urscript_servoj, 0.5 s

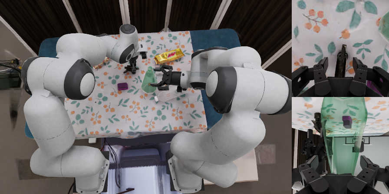R joints -35 16 28 -146 87 113 -26, 441 -89 159, 22 94 -26, -97 23 -1, 85. L joints -2 30 -19 -115 15 143 6, 564 28 76, 0 -1 -100, -99 -13 0, 51. Camera -31 -43 1077, 36 0 -93, -2 -100 -1
servoj([-0.6186, 0.2799, 0.4845, -2.5546, 1.5148, 1.9644, -0.4454]) # right
rq_move(1) # right
servoj([-0.0326, 0.5288, -0.3388, -2.0077, 0.2663, 2.4996, 0.1067]) # left
rq_move(102) # left

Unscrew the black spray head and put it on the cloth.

servoj([-0.6886, 0.1942, 0.4244, -2.5880, 1.3888, 1.8657, -0.3846]) # right
rq_move(0) # right
servoj([-0.0104, 0.4178, -0.3684, -2.0313, 0.2152, 2.4131, 0.1411]) # left
rq_move(101) # left
